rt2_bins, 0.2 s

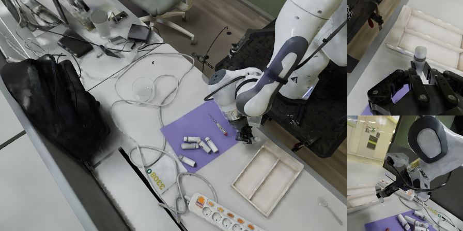R 387 43 118, -16 58 -80, 91 41 12, 22. Camera 835 95 983, -29 -35 -89, -75 66 -1

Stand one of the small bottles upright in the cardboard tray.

0 122 142 127 142 137 127 254
